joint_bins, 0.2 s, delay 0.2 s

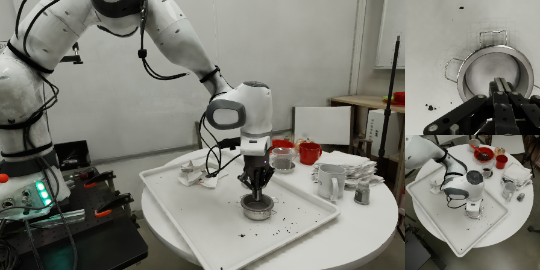R joints -9 46 -19 -107 30 149 50, 544 -299 66, 2 2 -100, 99 -14 1, 1. Camera 47 -792 485, 51 81 -29, 83 -56 -7

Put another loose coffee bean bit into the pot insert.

127 130 130 129 129 130 126 0
